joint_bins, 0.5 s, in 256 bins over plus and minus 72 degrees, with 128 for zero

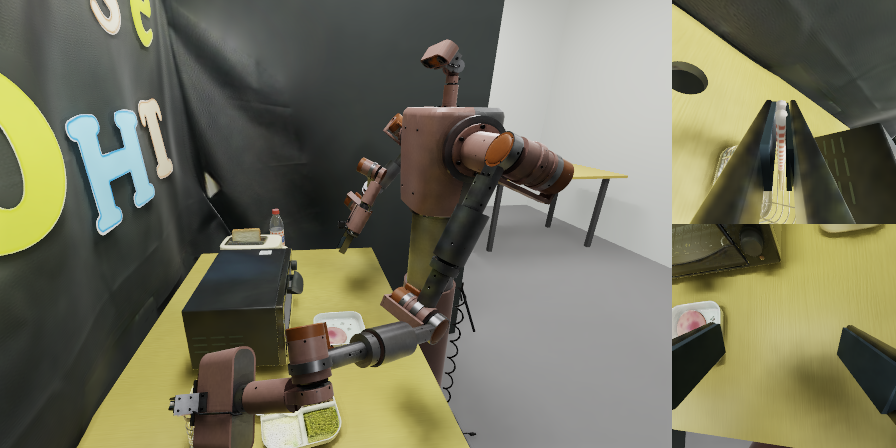R joints 129 -89 -142 -121 15 118 69, 303 -78 174, 49 16 -86, -6 -98 -21, 78. L joints -114 -84 58 -84 -47 74 10, 663 531 167, 80 -42 -44, 1 -71 70, 5. Camera 438 981 652, -10 -93 -34, -99 11 0

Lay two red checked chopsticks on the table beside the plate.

128 128 128 128 128 128 128 254 125 140 133 103 127 163 114 0
